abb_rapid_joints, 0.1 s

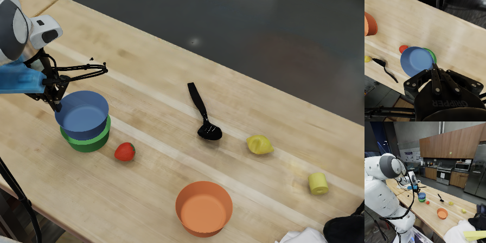R joints 4 -14 22 -146 -9 131 19, 399 147 118, 4 -21 -98, -19 96 -21, 2. Camera -100 -360 897, 57 23 -79, 38 -93 0
MoveAbsJ [3.5,-13.8,22.0,-145.8,-9.1,130.7,19.5], vmax, fine, tool0;
g_MoveTo 2.3;

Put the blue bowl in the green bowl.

MoveAbsJ [2.7,-6.4,23.3,-144.6,-14.1,135.2,25.7], vmax, fine, tool0;
g_MoveTo 0.1;
